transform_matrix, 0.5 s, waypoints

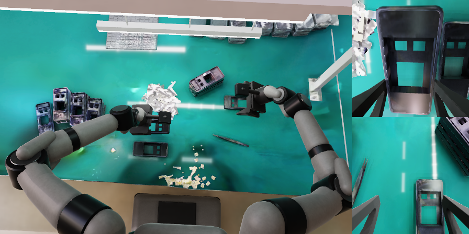R 487 -191 98, -2 59 -81, 100 3 0, 75. L 388 138 65, 0 -21 -98, -100 -2 0, 54. Camera 76 19 1169, 31 1 -95, 7 -100 1
right matrix: -0.022 1.000 -0.018 0.487 0.805 0.028 0.592 -0.191 0.592 -0.001 -0.806 0.098; gripper: 0.075
left matrix: 0.024 -1.000 0.003 0.388 -0.978 -0.025 -0.205 0.138 0.205 0.002 -0.979 0.065; gripper: 0.054

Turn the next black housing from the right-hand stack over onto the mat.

right matrix: -0.019 1.000 -0.014 0.500 0.908 0.023 0.418 -0.207 0.418 -0.005 -0.908 0.081; gripper: 0.076
left matrix: 0.014 -1.000 0.005 0.390 -0.998 -0.014 -0.062 0.142 0.062 -0.004 -0.998 0.040; gripper: 0.044
